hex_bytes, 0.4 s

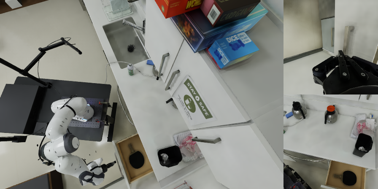R -271 1413 -257, 60 75 27, 69 -66 30, 0. Camera 1296, 0 95 31, 100 0 0

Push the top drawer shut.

804A129CB80481080AFFF
